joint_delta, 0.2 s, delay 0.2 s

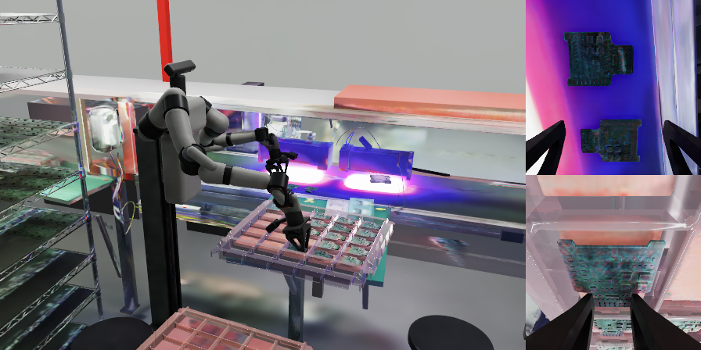R joints -42 32 -36 -70 -90 -57 -39, 560 -233 62, 31 -3 -95, 9 100 -1, 29. L joints 41 47 49 -142 -17 82 -79, 262 441 51, 26 -4 -96, -15 -99 0, 81. Camera 909 -1596 833, -32 88 -34, 94 34 0

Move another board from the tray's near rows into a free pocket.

R500501498496499501498515 L500500500500500500500501
